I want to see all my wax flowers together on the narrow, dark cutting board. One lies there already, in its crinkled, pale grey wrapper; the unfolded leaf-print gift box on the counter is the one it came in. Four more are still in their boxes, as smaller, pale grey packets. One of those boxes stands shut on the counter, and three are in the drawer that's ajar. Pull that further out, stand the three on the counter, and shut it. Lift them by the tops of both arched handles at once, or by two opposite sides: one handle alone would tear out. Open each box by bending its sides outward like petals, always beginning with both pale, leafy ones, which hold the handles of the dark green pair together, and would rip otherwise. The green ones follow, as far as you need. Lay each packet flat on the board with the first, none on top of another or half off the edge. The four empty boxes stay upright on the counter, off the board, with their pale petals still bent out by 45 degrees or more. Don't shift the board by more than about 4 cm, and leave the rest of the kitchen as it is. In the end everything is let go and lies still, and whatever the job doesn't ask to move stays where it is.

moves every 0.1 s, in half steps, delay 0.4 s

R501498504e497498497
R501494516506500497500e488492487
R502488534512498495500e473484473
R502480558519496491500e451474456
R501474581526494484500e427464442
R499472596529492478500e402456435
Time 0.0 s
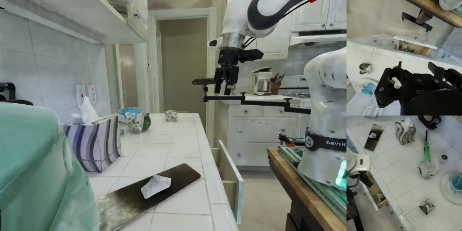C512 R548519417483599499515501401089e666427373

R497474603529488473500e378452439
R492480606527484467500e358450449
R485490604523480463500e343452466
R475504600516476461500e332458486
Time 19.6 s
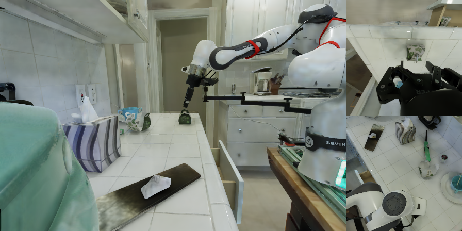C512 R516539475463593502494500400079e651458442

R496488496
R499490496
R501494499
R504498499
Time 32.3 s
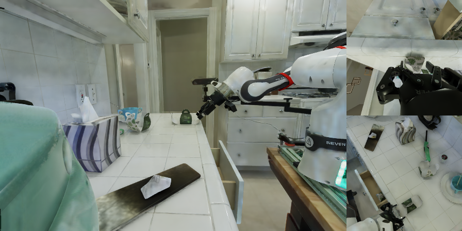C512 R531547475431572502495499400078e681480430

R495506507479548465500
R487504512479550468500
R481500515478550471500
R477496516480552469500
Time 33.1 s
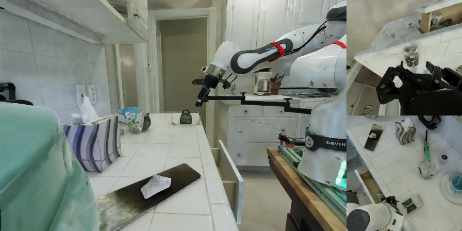C512 R531538474457590503464486408078e668456431

R481498518481554471500
R481500518480552469495
R480500516480552469495
R477498516480552469495
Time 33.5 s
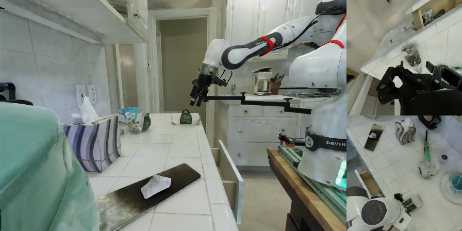C512 R528538475467595501441481421078e658450434

R478496515481554471500
R477494513481554471500
R478492512480554472500
R480492511480552472500
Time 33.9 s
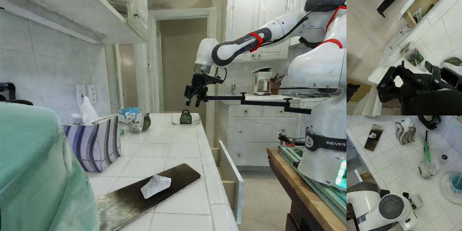C512 R525539476478597497422480440073e647446436

R480490508478552471500
R486490505484538477500
R486490502485536478500
R489490500485536478500
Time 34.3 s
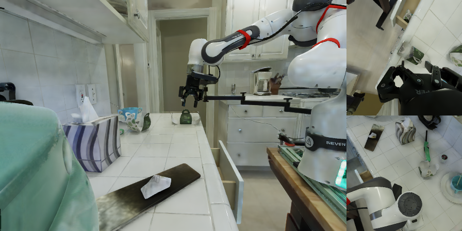C512 R521539478486599491408484463073e637445438

R492490497485534478500
R489490497485534478500
R487490495482536478500
R486490494484534480500
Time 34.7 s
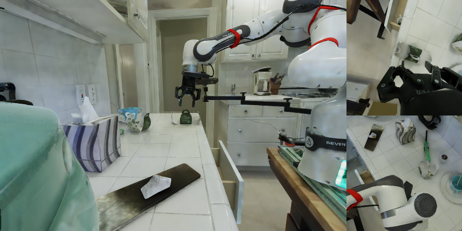C512 R518539480491598485402489482073e630445440

R490490493488524484500
R495490488491516487500
R499490484493510490500
R503492483493506493500
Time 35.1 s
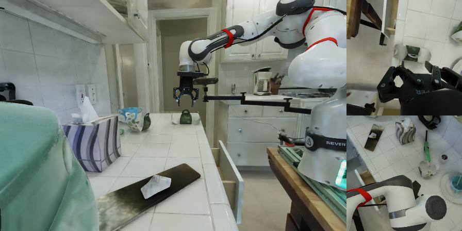C512 R517540481495598480400495498073e624446441

R503494483493506493500
R504494480493504493500
R502494485496504493500
R500496492497502494500
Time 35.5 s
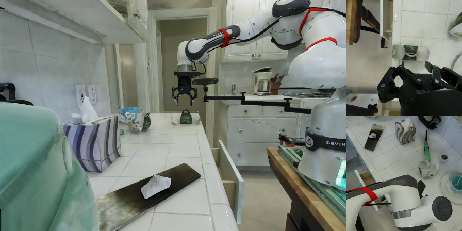C512 R516539482496598479400497503073e622446441

R502496496
R503498500
R504498502
R504500502
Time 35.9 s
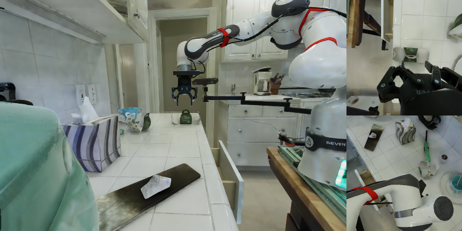C512 R516539480498597476400499505073e621446441

hold
hold
hold
hold
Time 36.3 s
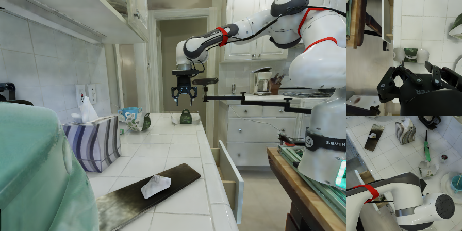C512 R516538480499597476400501505073e620446441

R502514485
R503526470500502500500
R504538458501504501500
R503544453501506501500
R505546452503508503500
R506546454504508504500
R507540466506506503500
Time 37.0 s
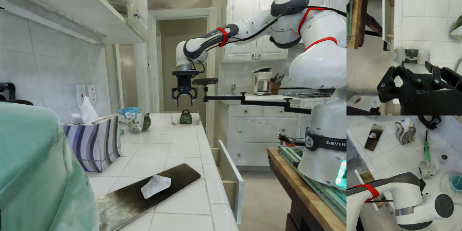C512 R516540477500597475400502505073e620446441

R505534479506504503500
R503524492506502503500
R501514499507502505500
R499508501507500505500
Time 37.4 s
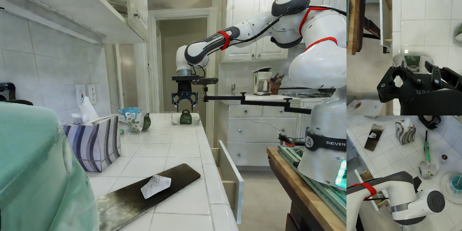C512 R516547470500596474400502509073e621445440

R497504503507500505500
R497502503508500503500
R497502503508500503500
R497502503507500505466
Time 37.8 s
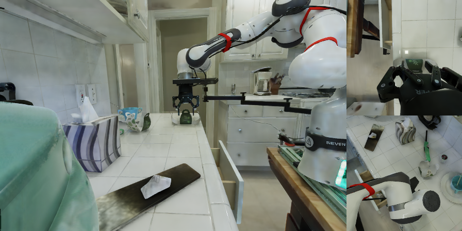C512 R517549468499596473400502510073e622445440

R500502503506500503466
R501498499511500500469
R499496496516500499479
R499496487530500497483
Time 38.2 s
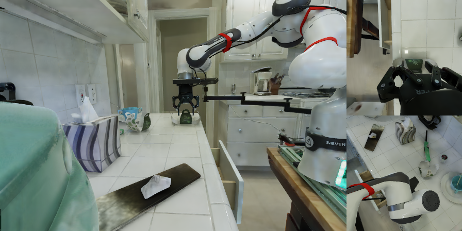C512 R517550469499597475400501510065e622445440

R499494482543498496483
R501496477550498495483
R505496473554500494490
R508498476555500492490
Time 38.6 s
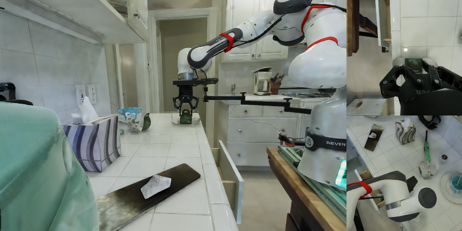C512 R517550469498598482401500510056e622442437

R508498479557500491490
R506498480557500491490
R502498485555502492490
R500496492543502496490
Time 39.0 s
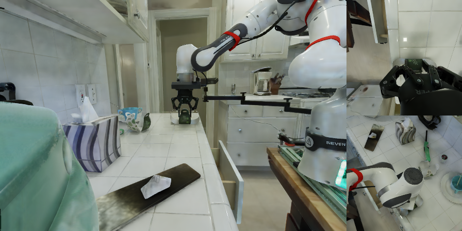C512 R516550465500599511400499509056e617432427

R499494496540502496490
R494496497541500497490
R490496498535500497490
R489498494533500497490
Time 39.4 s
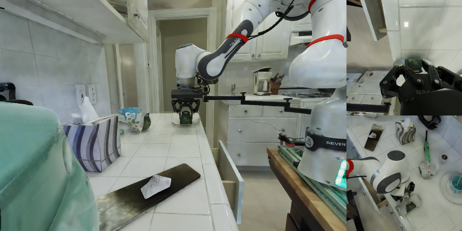C512 R517551462504594533400500509056e612426417

R489496494531500498490
R489496497526500498490
R489496497520500498490
R487496501513502499490
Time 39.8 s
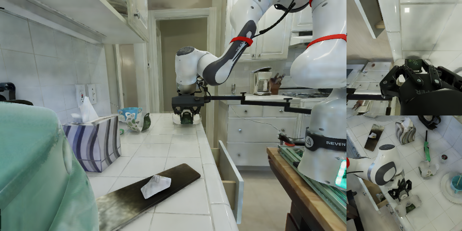C512 R518552461505587549400500509056e607423411

R487494501507502499490
R486494502
R486494502
R484494501
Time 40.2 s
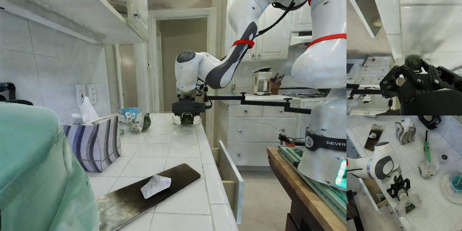C512 R518552461506581558400500509056e604423409

R484496501
R484496501
R490500501
R494502503
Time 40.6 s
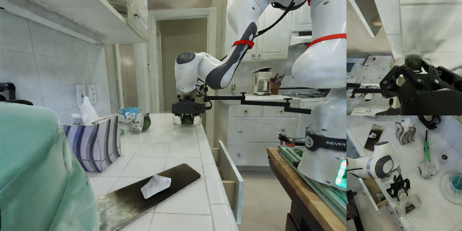C512 R518552461506581559401501510056e604423408

R497506500
R499506499
R499506499
R499504499
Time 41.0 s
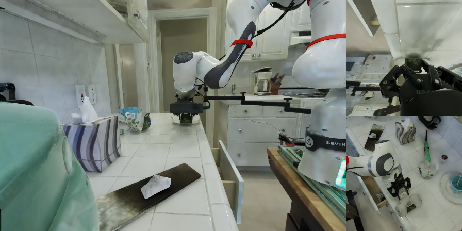C512 R516550461506580560401500510056e603423408

hold
hold
hold
hold
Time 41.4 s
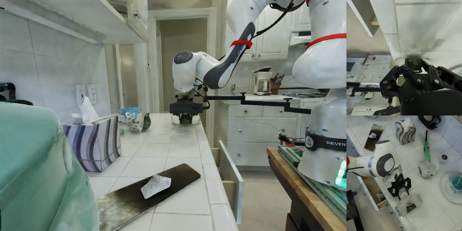C512 R516551461506580559401500510056e603423409

hold
R501498501503498500514
R503498500503498500514
R503490503503500500514
R505482506503500500506
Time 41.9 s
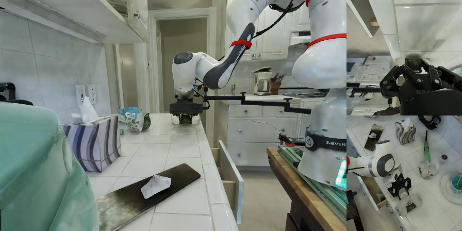C512 R516551461506580559401500510056e603424410

R506464527
R508448547
R513452570
R512462581
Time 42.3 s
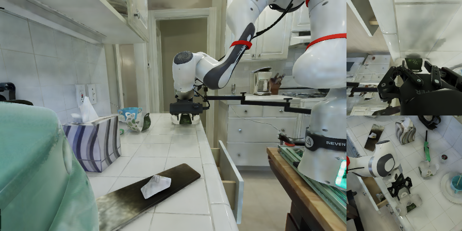C512 R516551462506580560400500509070e603423409

R512478566
R508504553494498500500
R504526543493498501500
R497536530493496501500
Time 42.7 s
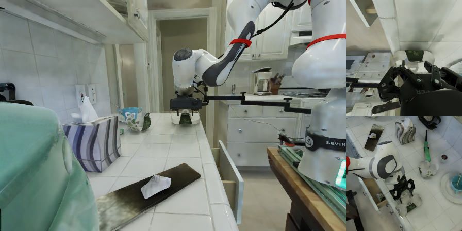C512 R517545471507578562401500510070e604423409

R494540520494496503500
R490532507494496503500
R487522501494498503500
R487512498
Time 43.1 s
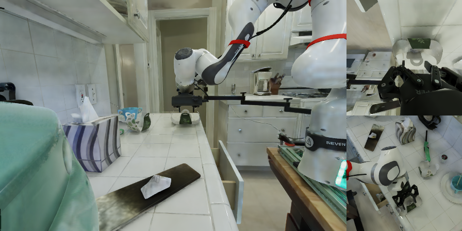C512 R519546479508578562401501511070e606424412

R490504498
R490502498500498503469
R493502498500498503469
R494500500493498501472
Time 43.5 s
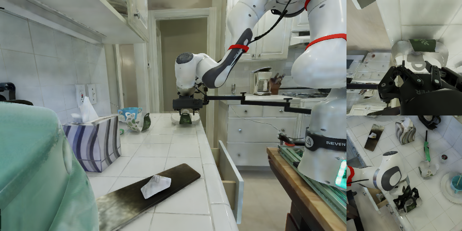C512 R519549480507579560401501510070e606426416

R497500503484500504482
R500500508469500504483
R502500514455500504483
R504500519446498506490
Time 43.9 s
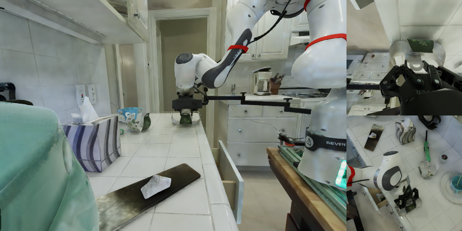C512 R518549480506580560400500510055e606426417

R499502517442498508490
R497504514440498509490
R493504510439498510490
R494506508437498509490
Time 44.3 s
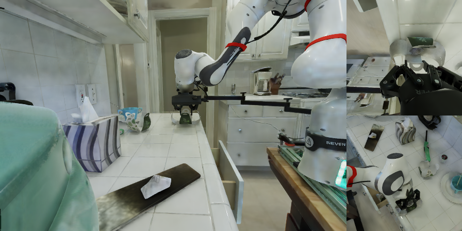C512 R519549482507588547401502511055e609427419

R493506507437498509490
R492504500453498508490
R492504497453498508490
R493504495453498508490
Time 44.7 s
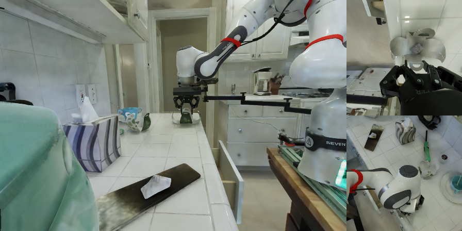C512 R520549486504597522401502511055e614433427

R495500491457498507490
R495500494459498508490
R493500493460498507490
R495498491466498507490
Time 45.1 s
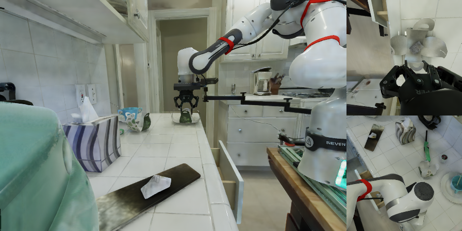C512 R519551488502600502401502511055e618440436

R493496490472498505490
R492494488479498503515
R492490486484496504514
R492488486489496502515
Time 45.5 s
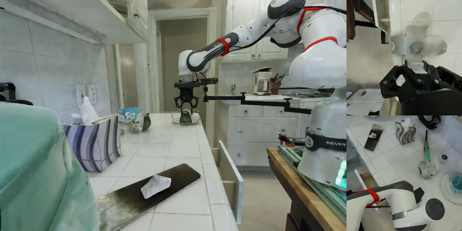C512 R520552489499599486401501511055e619447441

R495486486491498502506
R496482490491498502500
R499484493493498501500
R500488497
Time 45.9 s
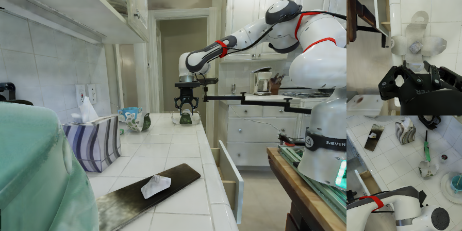C512 R519554489499598480401501510070e619451444

R501494499
hold
hold
hold
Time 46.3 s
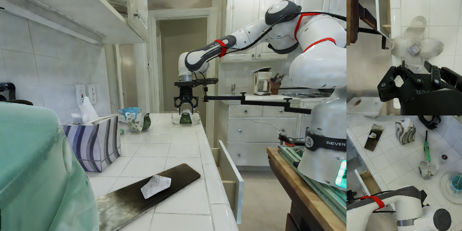C512 R519551488498597476400501509070e619451444

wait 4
R501468504517502498500
R502436509533502497500
R504418507543498496500
R513416502551494494500
R517442489541478495500
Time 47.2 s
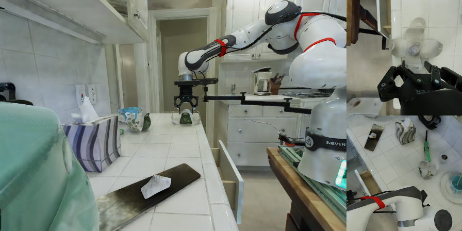C512 R518551488498597476400500509070e619450443

R521470481530466494500
R519494477519456496494
R514506476513452499494
R509510475511448500493
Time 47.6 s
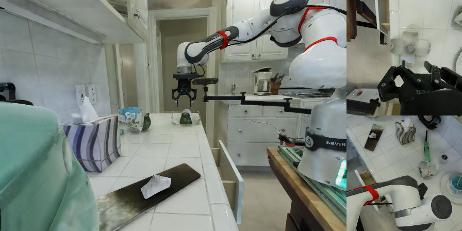C512 R515538488498600492400498504070e620443439

R505508473510448502500
R501506472510446502500
R498506472508446503500
R497518476508446503500
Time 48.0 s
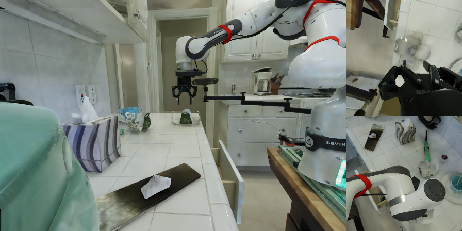C512 R516537483501600496402500481063e620439435

R497530479507448505500
R498552489507456505500
R497568497505462506500
R497576503505476506500
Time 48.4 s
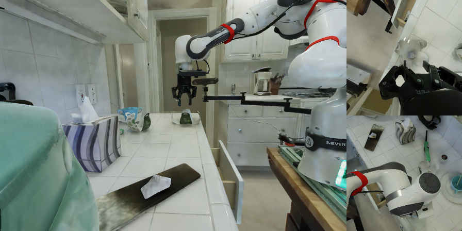C512 R516537477502600497410500456061e622439435

R495580507504486504500
R493578507504492504500
R488576505506494503500
R488566505507496505500
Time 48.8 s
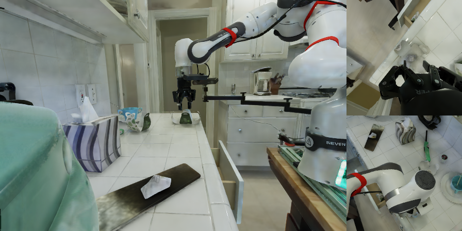C512 R517544475502600498420501440061e622441437

R488556505507496505500
R488538505507498505491
R490524507508500503491
R490514507508500503494
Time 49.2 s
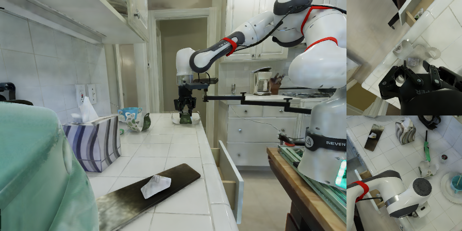C512 R517555475502600497422499437061e622445440

R490508507508500503500
R491508505507500502468
R491508505507500502468
R493508504507502502472
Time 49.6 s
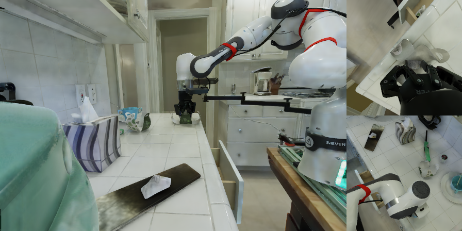C512 R517558475501600496423499437052e622447442

R497506503506502500481
R503506500504502499481
R507506499503500497481
R507506499
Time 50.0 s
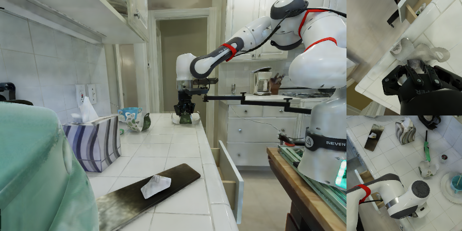C512 R515558476500600498423499436040e621447442

R507506499
R507506499
R507506499
R507486499
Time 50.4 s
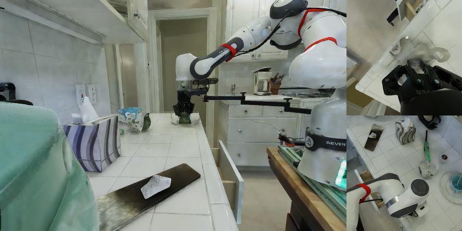C512 R515559476500600500423500437040e621447442

R507466499
R507420499
R507374499
R509334498
R511314498
R513358499
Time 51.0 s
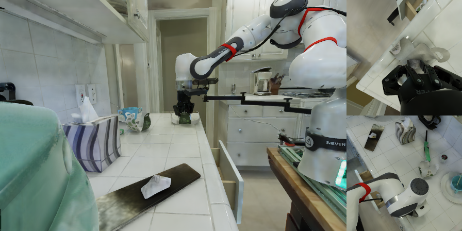C512 R515556476500600501422500437040e621444439

R513410496
R513452496493496498490
R512472495492496500490
R510474493490496501490
